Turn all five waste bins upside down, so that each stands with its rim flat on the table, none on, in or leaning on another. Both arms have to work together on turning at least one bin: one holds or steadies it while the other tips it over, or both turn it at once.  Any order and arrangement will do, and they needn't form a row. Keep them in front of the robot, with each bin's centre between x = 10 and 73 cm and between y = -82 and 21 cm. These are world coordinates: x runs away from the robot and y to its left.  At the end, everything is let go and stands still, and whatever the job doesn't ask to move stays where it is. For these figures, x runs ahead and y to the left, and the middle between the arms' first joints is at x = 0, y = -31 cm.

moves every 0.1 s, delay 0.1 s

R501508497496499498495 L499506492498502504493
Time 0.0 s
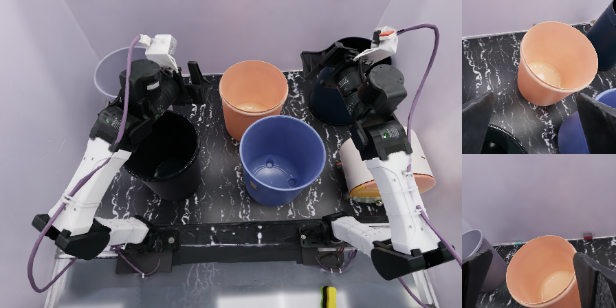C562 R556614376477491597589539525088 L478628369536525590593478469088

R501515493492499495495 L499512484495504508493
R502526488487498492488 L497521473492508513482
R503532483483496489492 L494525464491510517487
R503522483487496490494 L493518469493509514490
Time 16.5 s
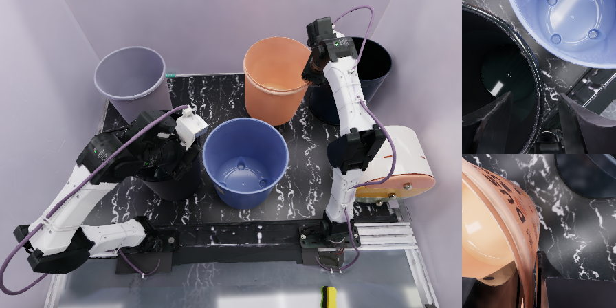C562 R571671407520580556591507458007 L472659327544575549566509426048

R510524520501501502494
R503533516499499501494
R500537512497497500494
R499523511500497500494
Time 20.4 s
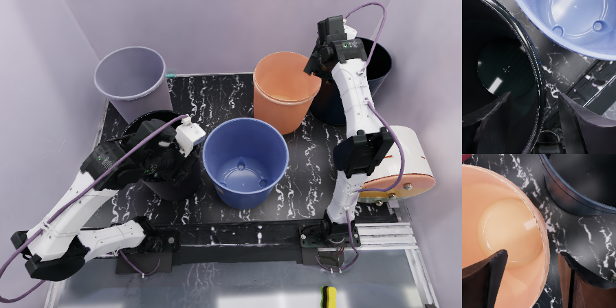C562 R576667408523575562590508457055 L470668325542577548567509426048

R488497439489503523505 L506524509503501497500
R487503443488503522500 L507520508503502497500
R484509443487503523505 L507514507502502498460
R482511443487504523505 L506507507502501498460
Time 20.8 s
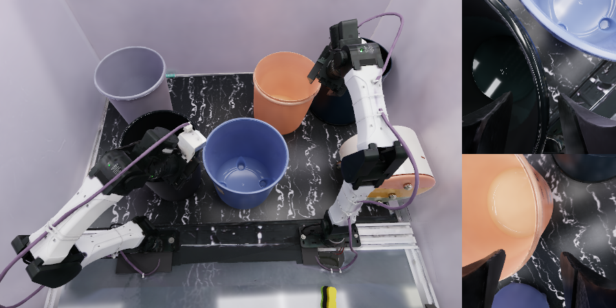C562 R574664394511581557587520455060 L470675326543577548567509426043

R482512446487503522500 L506503506502501498463
R480512447487504522505 L503504506501500499489
R479514448487504523505 L503503506501500499489
R480516452487503521500 L503503506501500499489
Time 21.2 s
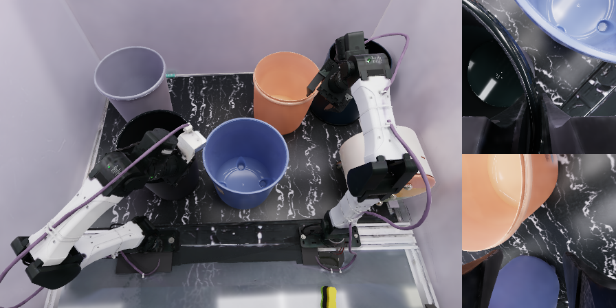C562 R570667381499587549582529450067 L470675326544575548567508426012

R478519453485503522505 L503503505
R477520454484503523505 L502503504
R479518460485503520500 L501502503
R477520461483502521505 L501502503
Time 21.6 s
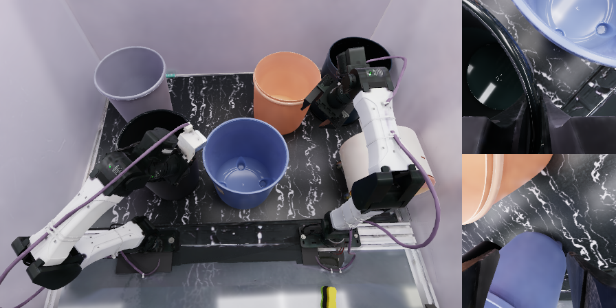C562 R566673370486591539576535445073 L471675327545575549567508426012

R474521462482502523505 L500502502
R478517467484502519500 L500502501
R477518469483502521506 L500489506504501501490
R475517472482502522505 L499475510508500500490
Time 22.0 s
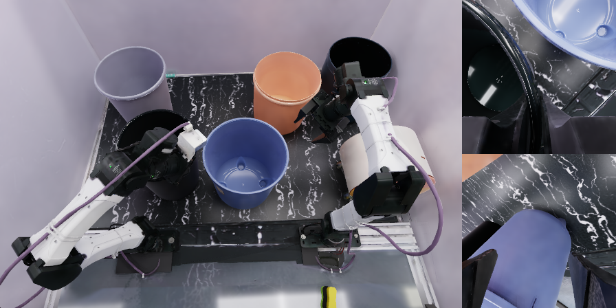C562 R561680362473593526570537439078 L471675327546574549567508426012

R474522471479503524508 L489465514509495500490
R473523473478503524505 L477456518509490500490
R477516481482503521500 L473455515509489500490
R478517485481504520500 L462466512508485501490
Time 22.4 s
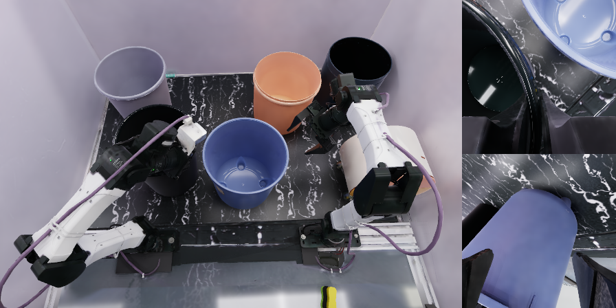C562 R556686356459591512564538433087 L470671332543574552570510429012

R479519487480505521500 L456478508505482502490
R481517487480505519500 L458486506503483502490
R481518486478506520500 L454487502504481502490
R480516487478507520500 L454485500505480502490
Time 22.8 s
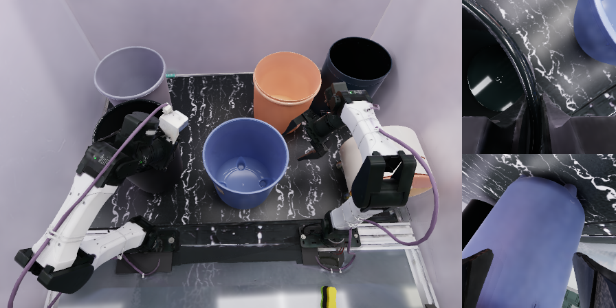C562 R551693354449586501559536427087 L459668336532573560582511443012

R482513487480507518500 L460485499505483501490
R483514485478509519500 L457487496504481502490
R483513485477510519500 L455490494503480502490
R484510485479510518500 L461490493503483502490
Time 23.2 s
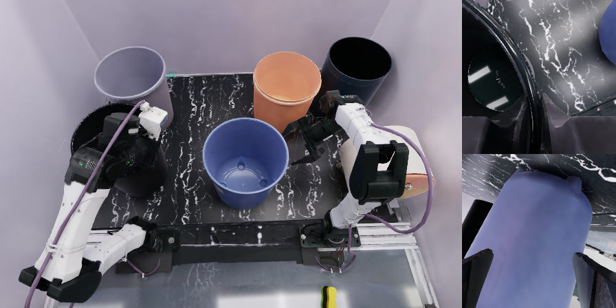C562 R548699352440579493552532421087 L447667336520572567591511460012

R484509483477511517500 L459494489502482503490
R484506482477513517500 L459499485502483503490
R486504483478512516500 L464500485502485503490
R485504479475513517500 L478514485498491501490
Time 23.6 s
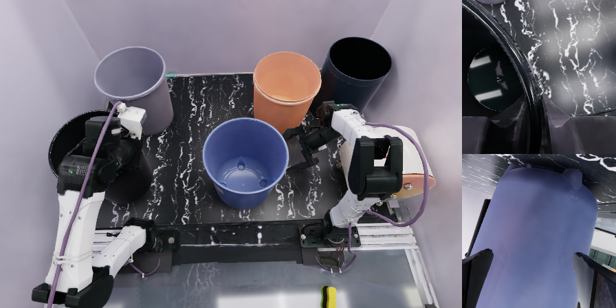C562 R545704349432572486544525414087 L434667335505571570597512481012

R484503476473515517500 L495524486496498498490
R484501473472515517500 L503526490495501497490
R485497474473515515500 L505518493498501497490
R488491483480512513500 L504501497
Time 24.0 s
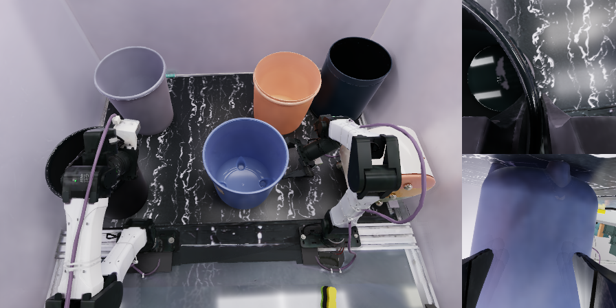C562 R542709343424563481533513407087 L431676330502575566599510486012

R491488489485509510500 L503501497
R493486493489507509500 L503501498499500499538
R494486493491505508500 L502502499499500499538
R495486492491504508500 L502502497498500498533
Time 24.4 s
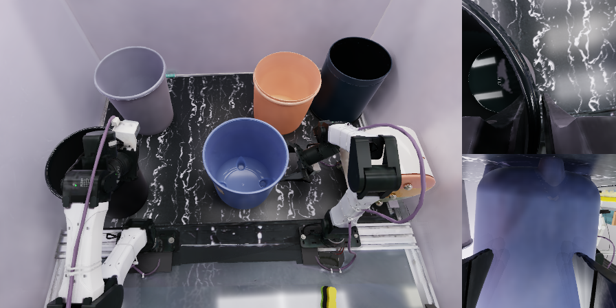C562 R541709342421559481528507404087 L431676330501574568599510487030

R495486491491504507500 L502500496
R496487491491504507500 L503500496
R496489491492503505500 L503499496
R498492495495502504500 L503499496
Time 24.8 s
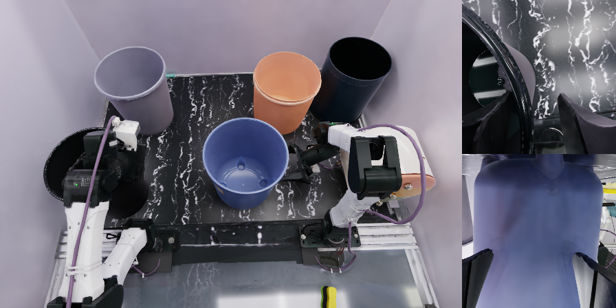C562 R540707341419555481525504403087 L431676331501574568599510486048

R499495498497501502500 L503485496
L504474497
L504466498
L502477497
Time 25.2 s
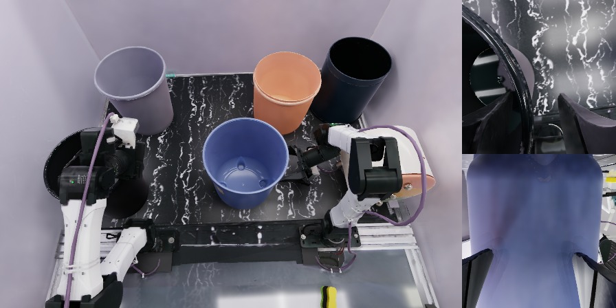C562 R539705340417552480524500403087 L431671331503574567598510485048

R501502501 L500484494
R501502501 L499487494498497500500
R501502501 L500484495
R500502501 L499485497
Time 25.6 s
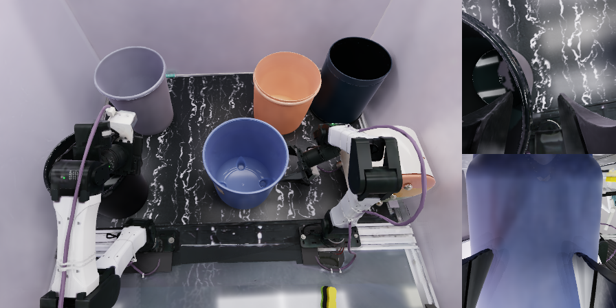C562 R539705340417551480524500403087 L433665330505574567598508484048

R500502501 L498488496499497501500
R501502501 L497490496499497501500
L497490497499497501500
L497490497499497501500
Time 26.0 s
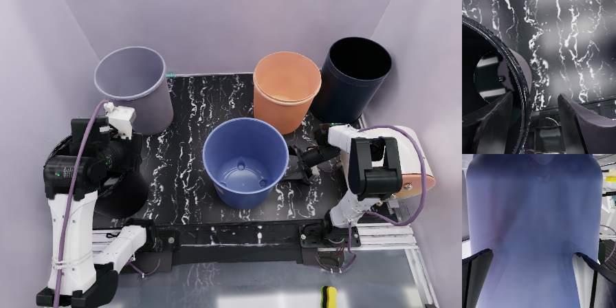C562 R539705340417551480524500403087 L433661330505574567598508484048

L497491498499497501500
L497494498
L496497497500497501500
L496498497
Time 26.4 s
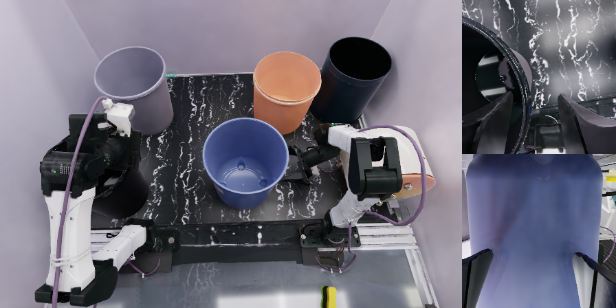C562 R539705340417552480524500403087 L433659330505575566598508484048

L496498498
L497498498
L497497498
L497497498
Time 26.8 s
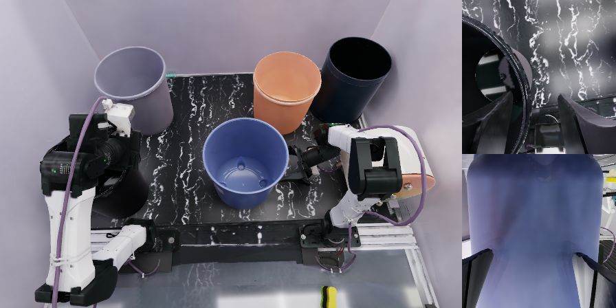C562 R539705340417552480524501403087 L433659330504575566598508484048

L498497498
L498498499
hold
hold
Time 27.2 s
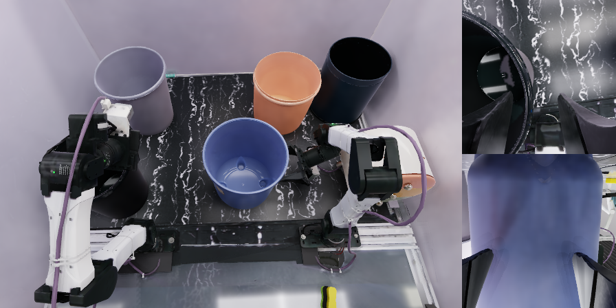C562 R539706340417552480524501403087 L433659330503575566599509486048

hold
R502498505504499498500 L510495505499499495500
R505497510508498496500 L518490511497498491500
R508493519515496493500 L530489519493495485507
R511489526520494492500 L537494526489493482507
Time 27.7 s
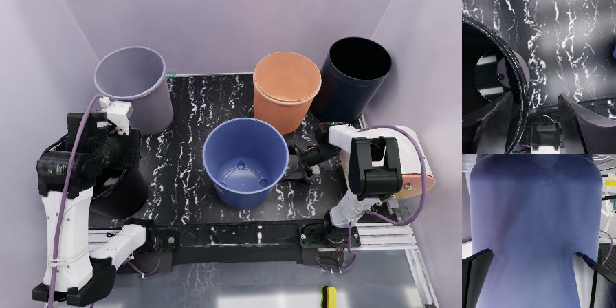C562 R540706341418554481524502403087 L435656331505574567599505487049

R509490520517495493500 L529502520489493485506
R508490520517495494500 L529508517487491484505
R507491520518494494500 L529510514486489482505
R505491516516495495500 L532512514485488480508
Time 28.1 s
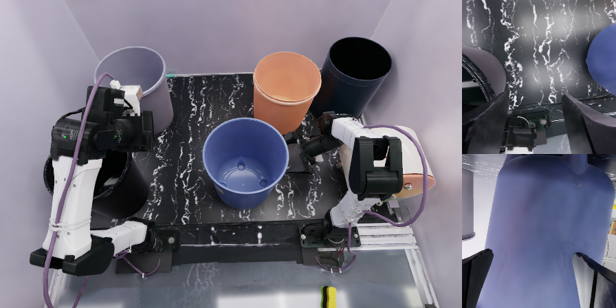C562 R542704348422562487529517406087 L444656339511580559599491494058

R504493510511496497500 L534516516483488479505
R500500492499500500500 L532523514482488480507
R496503480490503502500 L531525515481487480500
R492506471483505506500 L529528514481487480507
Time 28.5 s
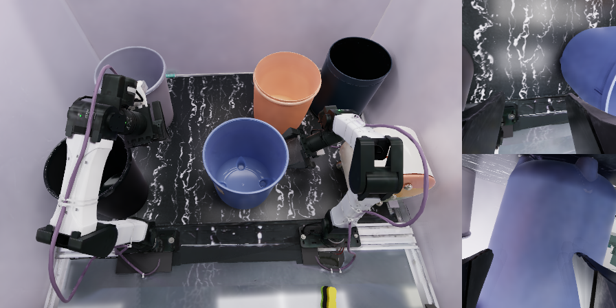C562 R543703351424565490531523408087 L451661344518586548596475509066

R488505467479506509500 L527530512481487480500
R486500473482506511500 L525532511480488481507
R485495479484506512500 L522533512480487481500
R488493488490505510500 L519533511480487481507
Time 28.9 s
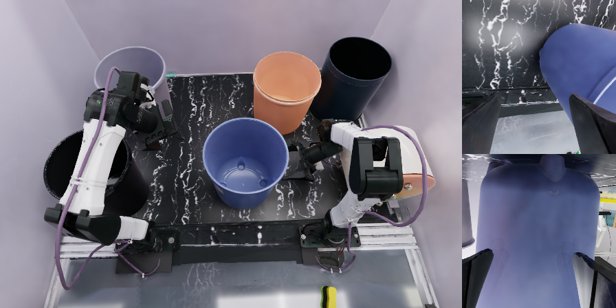C562 R542708342421559482526506404087 L458669346527590535589463526074

R490491494495503508500 L518533509480487481500
R492491498498501506500 L518531506480487481507
R493492498499501505500 L518530505479487481500
R494493498499500504500 L517530503479487481506
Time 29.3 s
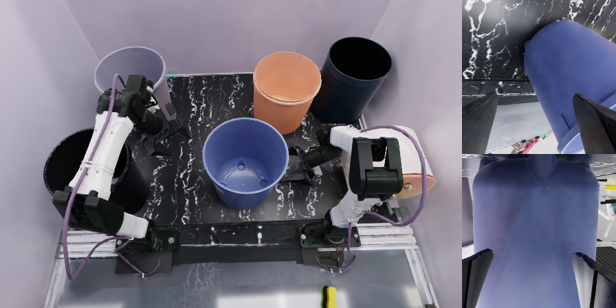C562 R541708340419555481523501403087 L462678349536591522579458545081

R494493497499500504500 L517529502478487481500
R494494497499500503500 L517528499478487482500
R496495498 L518526498478487482500
R498497498 L518525496477487482500
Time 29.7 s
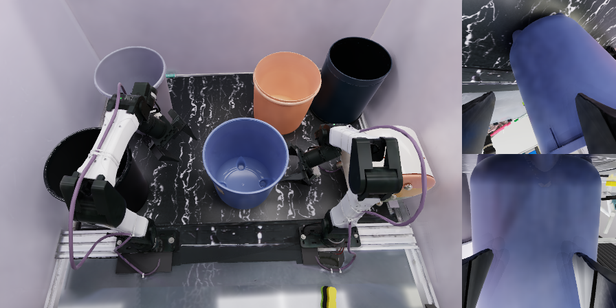C562 R540706340417553481523501403087 L466686349546588510566458563086

R500498499 L518524495477487481500
L519523494476487482500
L520522492475487482500
L522520490475487482500
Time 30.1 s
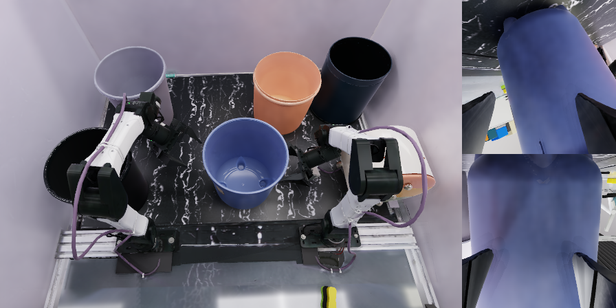C562 R540706340417552481523501403087 L470694348557582500552464578086

L523519489474487482500
L523518487474488482500
L524516486475489482500
L519511488480491485500
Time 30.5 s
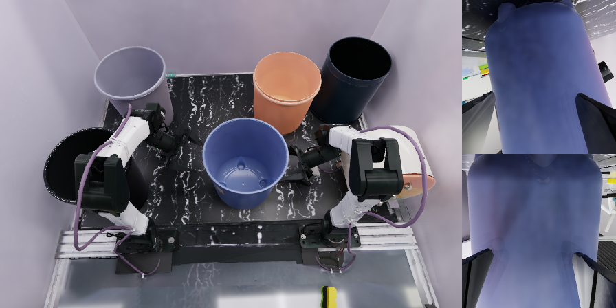C562 R540706340417552481523501403087 L475701346567574491538477590086

L517508488482492486500
L515505489484493487500
L514506488484494487500
L512506487484495488500
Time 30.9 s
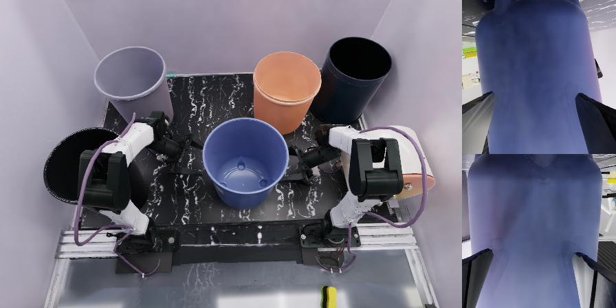C562 R540706340417552481523501403087 L479704344574566488529485594086

L510504489487496490500
L509503489488496490500
L509503487488497490500
L509503486487497489500
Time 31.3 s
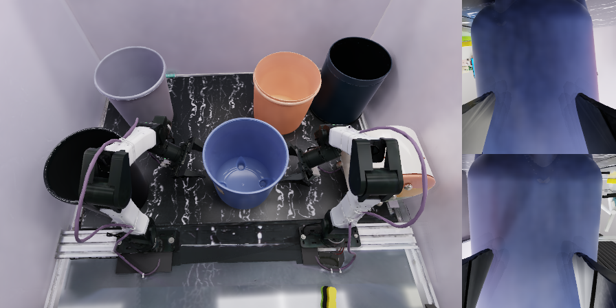C562 R540706340417552481523501403087 L481706343578561486525490596086

L508503486487497490500
L506501489489498491500
L504500490491498493500
L503498492492499494500
